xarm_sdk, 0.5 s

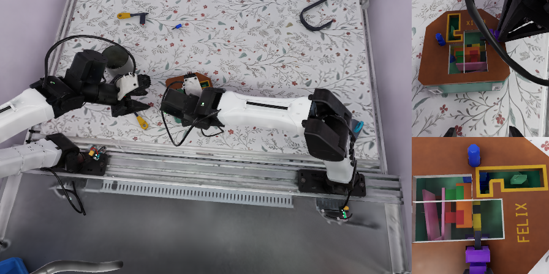R 182 34 83, 48 15 -86, 30 -95 0, 11. L 177 181 132, 22 -71 -66, -96 -27 -3, 41. Camera -154 -21 854, 31 2 -95, 8 -100 1
right.set_servo_cartesian([182.5, 33.6, 83.1, 179.7, -30.2, 17.8])
right.set_gripper_position(101)
left.set_servo_cartesian([177.0, 181.2, 132.3, -177.1, -48.4, -76.5])
left.set_gripper_position(371)

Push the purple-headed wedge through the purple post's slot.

right.set_servo_cartesian([184.3, 34.0, 83.1, 179.7, -29.9, 18.1])
right.set_gripper_position(326)
left.set_servo_cartesian([176.9, 181.2, 132.3, -177.2, -48.4, -76.4])
left.set_gripper_position(366)
